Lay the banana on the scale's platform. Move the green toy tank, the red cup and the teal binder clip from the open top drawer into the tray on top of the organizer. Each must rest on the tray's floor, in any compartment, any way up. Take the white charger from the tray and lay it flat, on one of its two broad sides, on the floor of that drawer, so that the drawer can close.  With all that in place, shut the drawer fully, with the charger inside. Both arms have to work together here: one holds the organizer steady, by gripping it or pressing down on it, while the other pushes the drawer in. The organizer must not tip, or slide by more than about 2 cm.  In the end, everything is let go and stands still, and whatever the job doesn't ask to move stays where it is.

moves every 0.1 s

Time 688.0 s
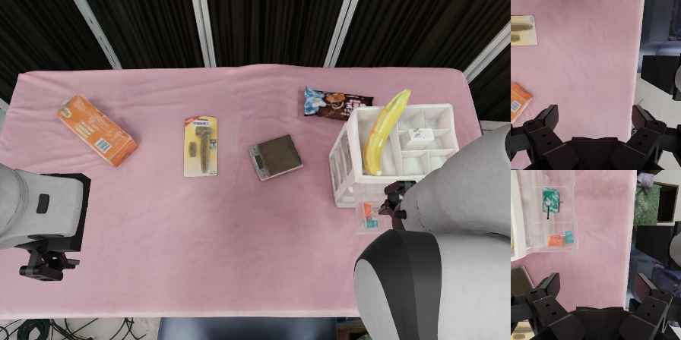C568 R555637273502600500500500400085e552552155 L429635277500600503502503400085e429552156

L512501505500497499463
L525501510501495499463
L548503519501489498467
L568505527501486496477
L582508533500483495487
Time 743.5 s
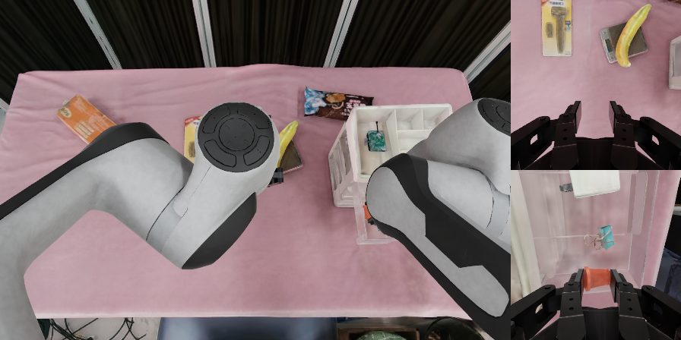C568 R562664293485599492502492400030e563544194 L495649303499598521600500503034e435544197

R515440512499473498490
R517442514498469498490
R517450513498472498490
R515459512497476498490
R513473506497484497490
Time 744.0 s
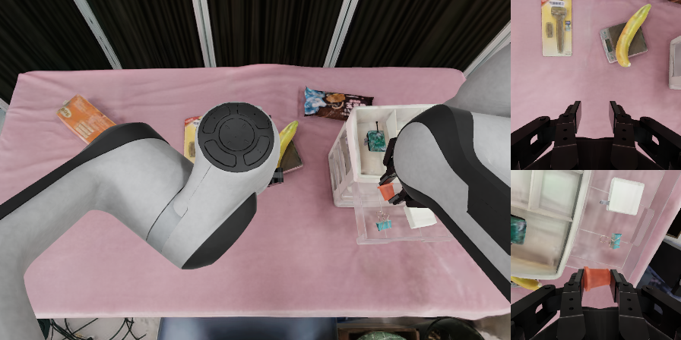C568 R565647299488599491533495406030e564544192 L495649303499598521600500503034e435544197

R511484502496491497490
R509491499496495497490
R508494497496497497490
R508494497496498497490
R508493497496499497490
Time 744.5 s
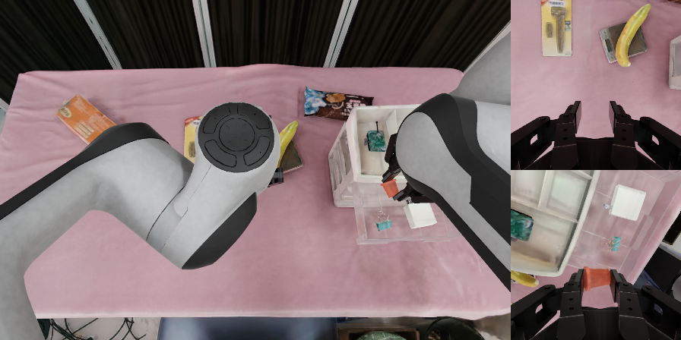C568 R566645299489599489538494408030e564544193 L495649303499598521600500503034e435544197

R507493498497499498490
R505495499
R503497500
hold
hold
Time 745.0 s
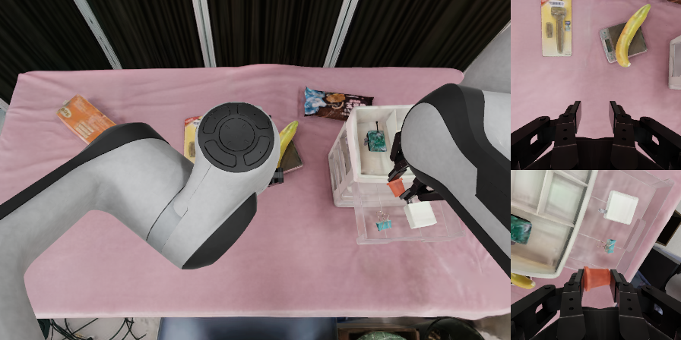C568 R568644299491599486539491408030e564544193 L495648303499598521600500503034e435544197

hold
hold
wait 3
R503500505501494499490
R507500511502488499490
R514499520503478498490
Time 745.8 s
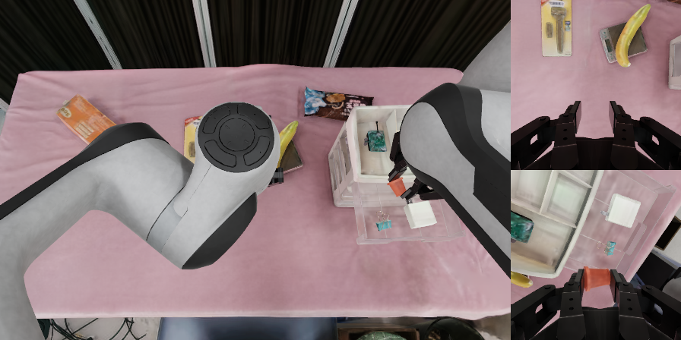C568 R568644300492599486546491412030e563544195 L495648303499598521600500503034e435544197

R519499529504471497490
R523500534505467496490
R524501538505465496490
R524502540505464496490
R524502540505463496490
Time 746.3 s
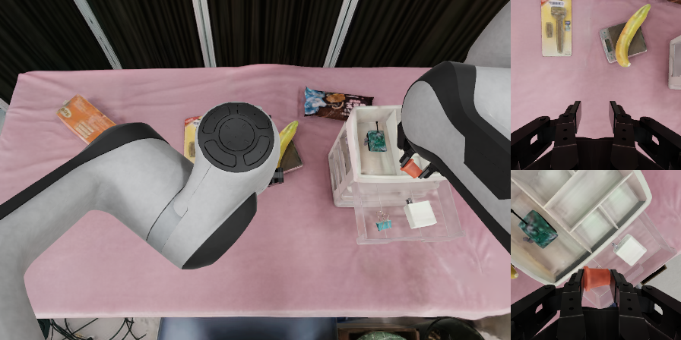C568 R576642309500599489578493438030e561545202 L496648303499598521600500503034e435544197

R525502541505463495490
R525501540506462495490
R525501540506462495490
R525501540506462496490
R522502535505466496490
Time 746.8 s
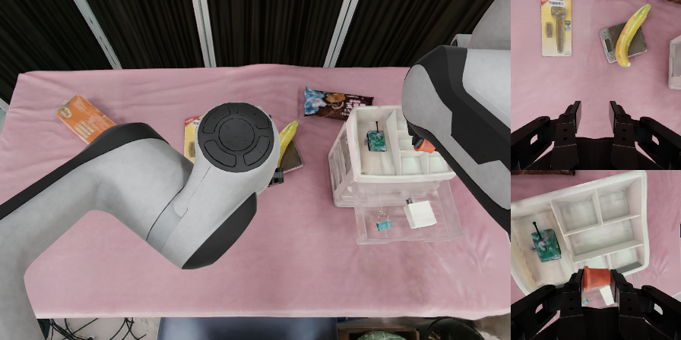C568 R585642321509600496598491481030e558546210 L496648303499598521600500503034e435544197

R520504531505469497490
R515511525504479498490
R512517519503487499490
R508522514503494500490
R506526511503498501490
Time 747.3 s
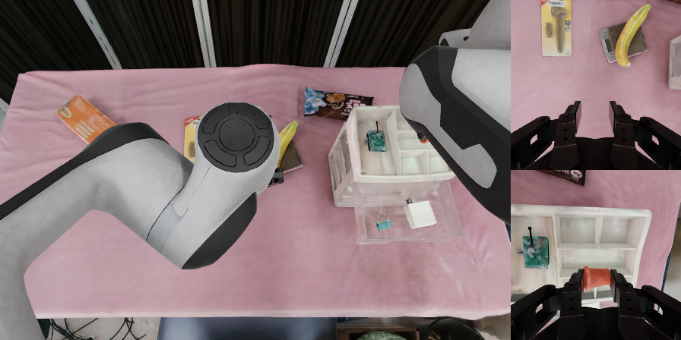C568 R589645327513599500599487504030e556547215 L496648303499598521600500503034e435544197

R504529508503500501490
R503531506503501501490
R502533504503501502490
R501533502503501502490
R501525502503501503490
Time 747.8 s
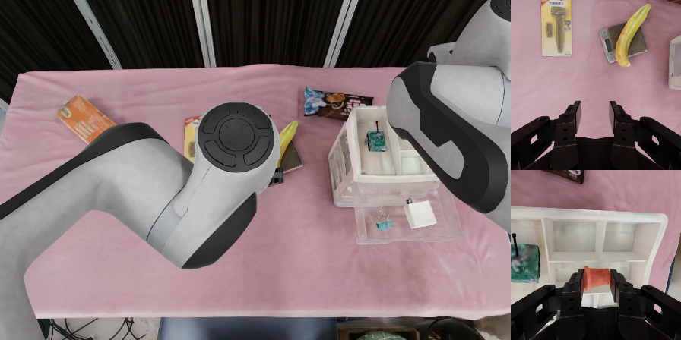C568 R590655328514599500599486505030e554549220 L496648303499598521600500503034e435544197

R500517502503501502490
R500509502504501503490
R499505502504501503490
R499504502504501503490
R499505501504501503490
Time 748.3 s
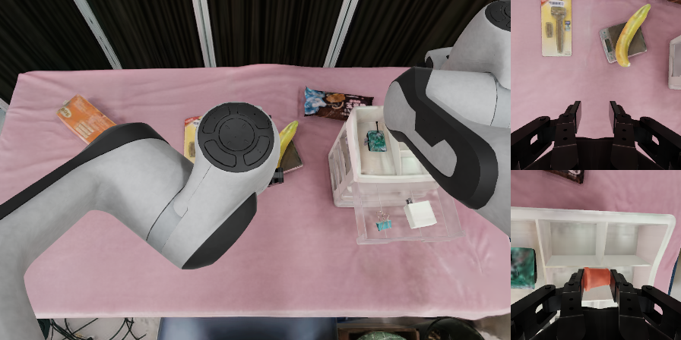C568 R590657329513599501599487505030e554549221 L496648303499598521600500503034e435544197

R499505499503501502514
R498504497501500502513
R497502497500500501513
R497500498500500501506
R497499498
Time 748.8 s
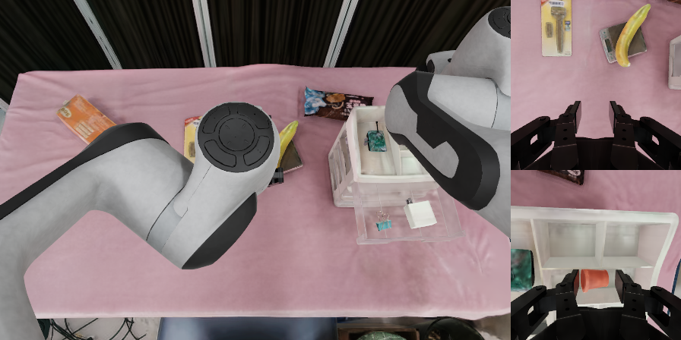C568 R590658329512599502599488504042e554549222 L496648303499598521600500503034e435544197

R497499499
R498499499
R498499499
R499499498
R499499498
R499499499
hold
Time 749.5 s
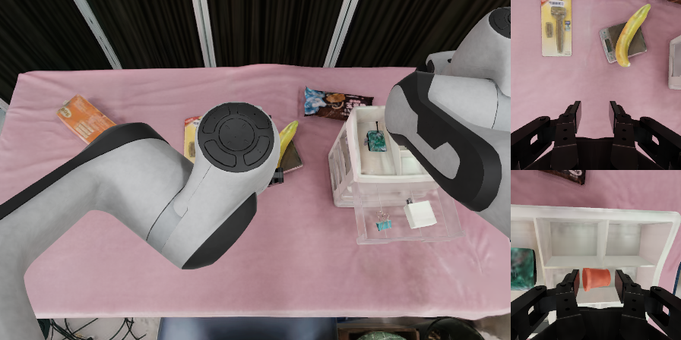C568 R590658329511599502599488504042e555549221 L496648303499598521600500503034e435544197

hold
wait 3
R500488499
R500476499
R500462498
R501452497
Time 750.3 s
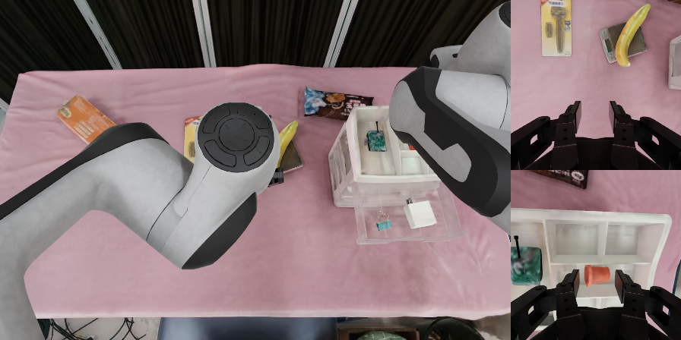C568 R589653329510599504599490504042e556548218 L496648303499598521600500503034e435544197

R495457483497498500500
R489467470496497500500
R479485450495494501500
R471501435495492502500
R465513422494491503500
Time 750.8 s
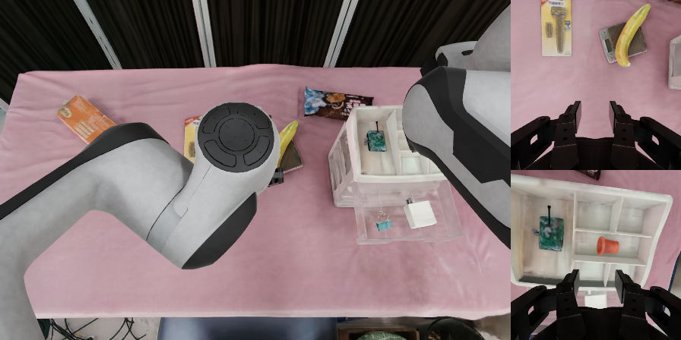C568 R583645318507600502599492512042e560545205 L496648303499598521600500503034e435544197

R463519414493490504500
R466528421494490504500
R471535431495491504500
R480536449497493503500
R487535465498494502500
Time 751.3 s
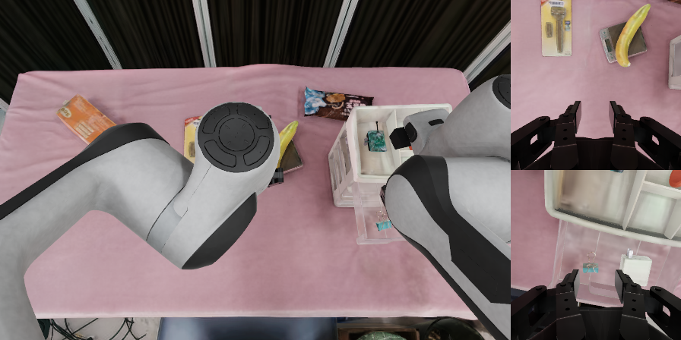C568 R571656294501600495597500523042e566545188 L495649303499598521600500503034e435544197

R494523481499495500500
R500513492500496499500
R503504499500497499500
R504500502
R505500502
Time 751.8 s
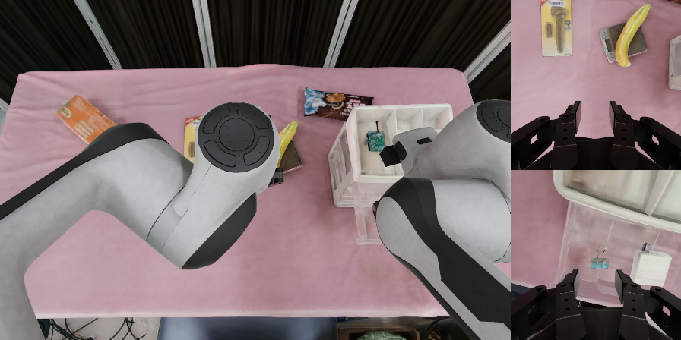C568 R569661290500600494597501526042e566545187 L495649303499598521600500503034e435544197

R505500502
R505500502
R503500502
R501500502
hold
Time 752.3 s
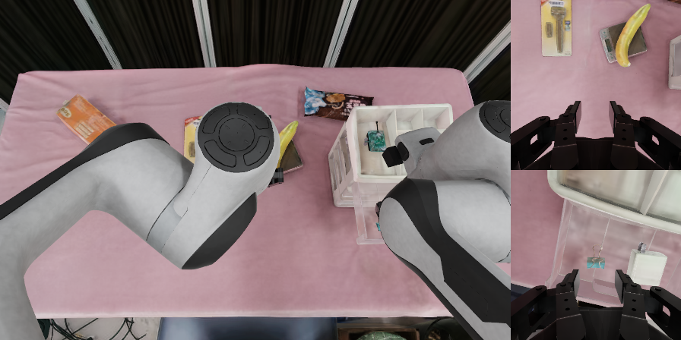C568 R571661290501600495596500527042e566545187 L495649303499598521600500503034e435544197

R498499502
R499499502
hold
hold
hold
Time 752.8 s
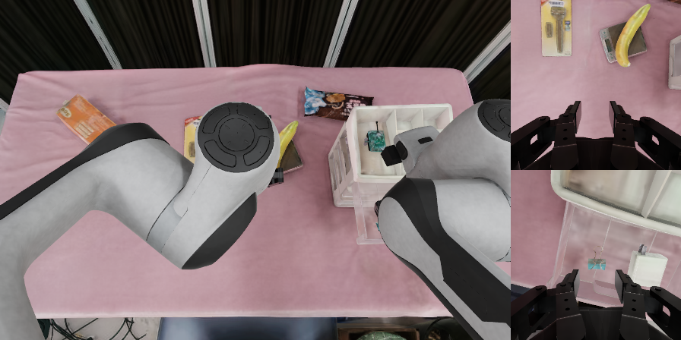C568 R570661291501600495596500528042e566545187 L496649303499598521600500503034e435544197

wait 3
R501510499500502499500
R501520499
R501530498
R500537497
R499539496
R499538496
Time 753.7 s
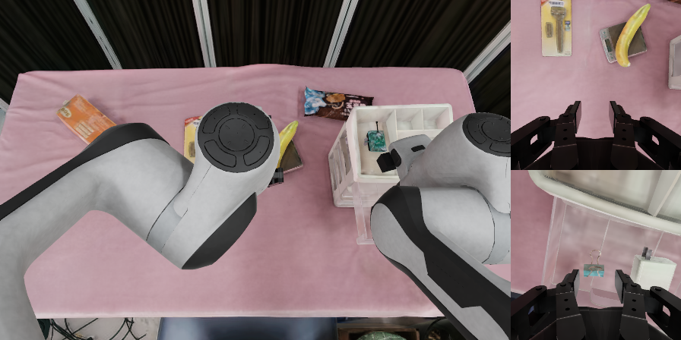C568 R571669290502600495596499527042e565544192 L496649303499598521600500503034e435544197

R498527497
R497517498
R496509498
R496505499501502502500
R496504499501502503500
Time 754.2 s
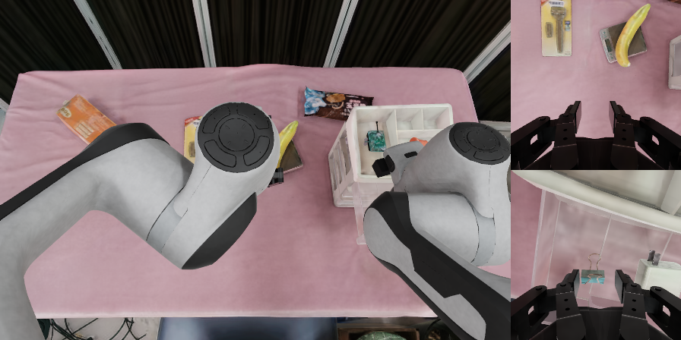C568 R571674290503600494597498526042e564544196 L496649303499598521600500503034e435544197

R496504498
R497504497500501502460
R499503497500500501460
R500502498500499500461
R500501499500499500471
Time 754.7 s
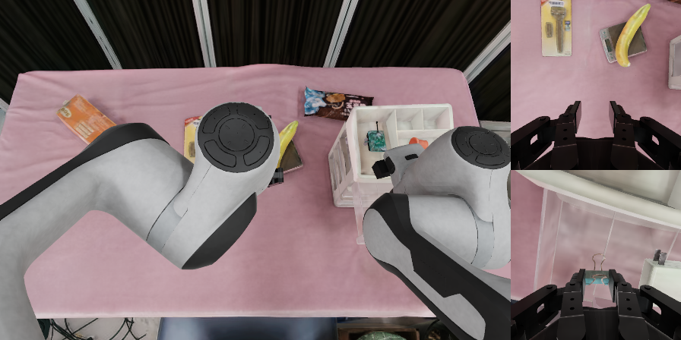C568 R571675290501600495597500525027e564544196 L496649303499598521600500503034e435544197

R500490498499499500473
R500479497499500500473
R500465498499500500473
R500453499
R500441505499503499490
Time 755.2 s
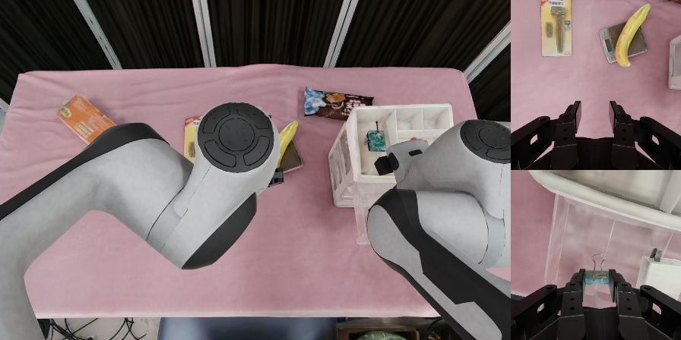C568 R570669290500600495597502526027e565544192 L496649303499598521600500503034e435544197

R501433510499506498490
R498437528499512497490
R496443543498518497490
R492461555497521497490
R490478562496522497490
